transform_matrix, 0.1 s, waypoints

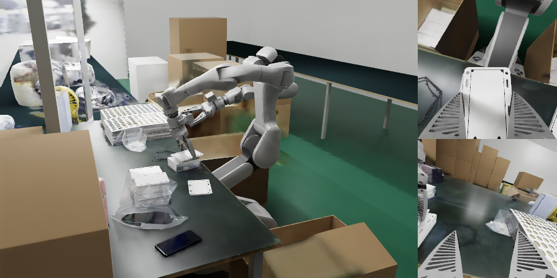R 361 -271 185, 93 -3 -36, 9 -94 32, 119. L 439 -5 80, -32 -12 -94, -33 94 0, 99. Camera 955 1751 825, -32 -88 -34, -94 34 0
right matrix: 0.355 0.089 0.931 0.361 0.327 -0.945 -0.034 -0.271 0.876 0.316 -0.364 0.185; gripper: 0.119
left matrix: -0.886 -0.330 -0.325 0.439 -0.309 0.944 -0.117 -0.005 0.345 -0.003 -0.938 0.080; gripper: 0.099

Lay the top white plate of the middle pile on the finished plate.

left matrix: -0.744 -0.610 -0.273 0.446 -0.572 0.792 -0.212 0.079 0.346 -0.001 -0.938 0.091; gripper: 0.089
